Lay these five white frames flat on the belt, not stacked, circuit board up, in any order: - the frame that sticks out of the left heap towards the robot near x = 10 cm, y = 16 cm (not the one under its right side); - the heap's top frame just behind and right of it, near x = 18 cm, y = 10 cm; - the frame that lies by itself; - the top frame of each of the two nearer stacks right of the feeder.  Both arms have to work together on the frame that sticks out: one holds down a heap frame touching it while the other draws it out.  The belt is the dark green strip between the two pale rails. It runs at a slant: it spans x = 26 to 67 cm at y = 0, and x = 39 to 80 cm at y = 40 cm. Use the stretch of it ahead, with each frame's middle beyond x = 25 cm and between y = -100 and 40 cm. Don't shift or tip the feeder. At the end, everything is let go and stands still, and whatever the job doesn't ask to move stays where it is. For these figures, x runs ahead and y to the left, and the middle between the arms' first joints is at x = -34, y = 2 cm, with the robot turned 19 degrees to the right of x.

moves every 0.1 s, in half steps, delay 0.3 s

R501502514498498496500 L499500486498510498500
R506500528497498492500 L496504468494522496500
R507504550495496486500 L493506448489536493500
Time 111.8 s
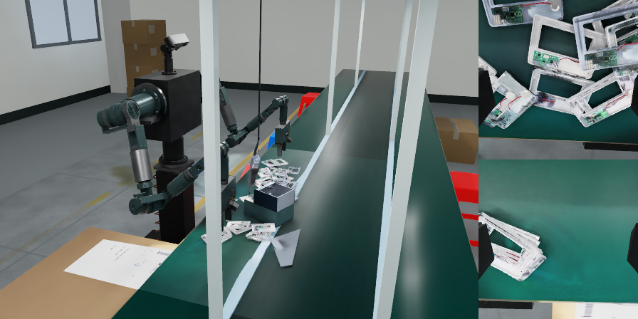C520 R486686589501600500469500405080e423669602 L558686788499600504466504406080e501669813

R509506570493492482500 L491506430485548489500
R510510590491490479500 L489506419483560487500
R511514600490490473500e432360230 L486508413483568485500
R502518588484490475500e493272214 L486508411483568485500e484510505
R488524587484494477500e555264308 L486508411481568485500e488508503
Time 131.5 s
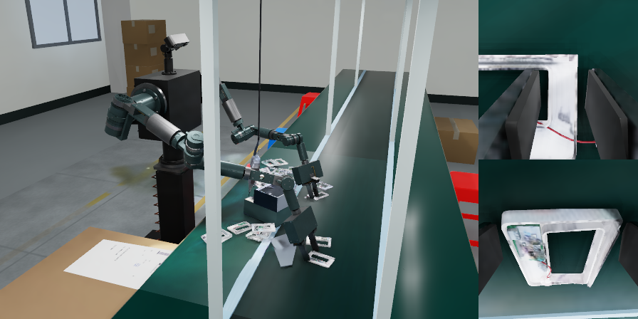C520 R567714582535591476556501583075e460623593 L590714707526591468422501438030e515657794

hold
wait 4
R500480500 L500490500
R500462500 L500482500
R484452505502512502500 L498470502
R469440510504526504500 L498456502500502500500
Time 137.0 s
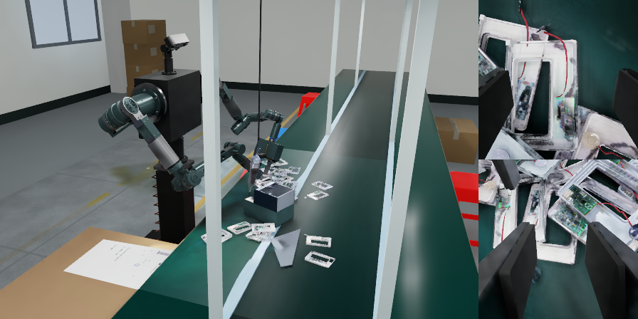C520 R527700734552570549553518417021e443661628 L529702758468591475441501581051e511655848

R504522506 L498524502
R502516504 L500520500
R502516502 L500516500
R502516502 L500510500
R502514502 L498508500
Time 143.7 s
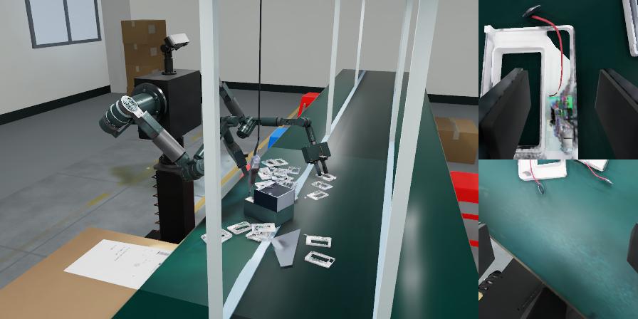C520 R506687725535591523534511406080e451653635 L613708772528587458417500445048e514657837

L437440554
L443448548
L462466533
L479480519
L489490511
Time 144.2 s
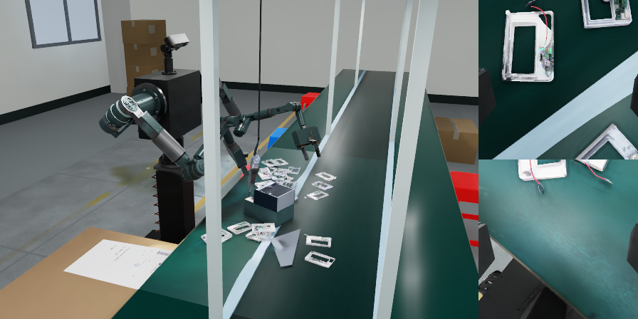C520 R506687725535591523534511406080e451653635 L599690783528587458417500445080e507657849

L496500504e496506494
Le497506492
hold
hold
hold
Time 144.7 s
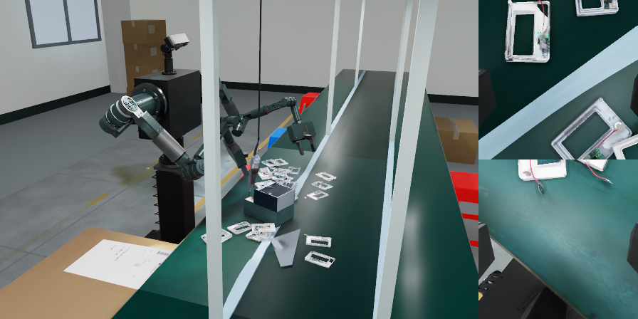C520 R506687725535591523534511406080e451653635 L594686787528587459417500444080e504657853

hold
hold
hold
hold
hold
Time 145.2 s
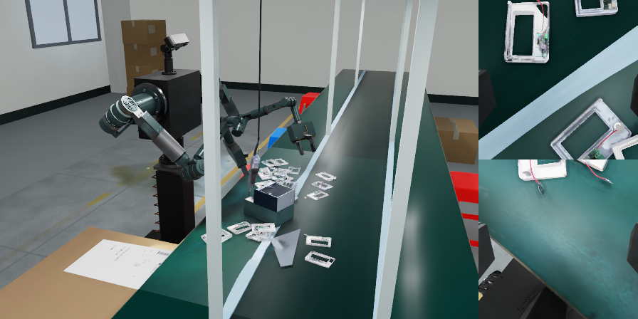C520 R506687725535591523534511406080e451653635 L594686787528587458417500444080e504657853

hold
hold
hold
hold
hold
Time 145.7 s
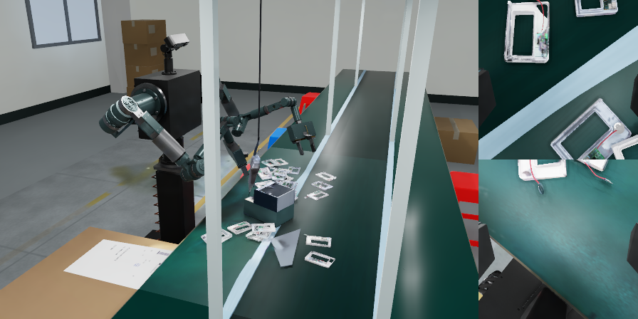C520 R506687725535591523534511406080e451653635 L594686787528587458417500444080e504657853

done
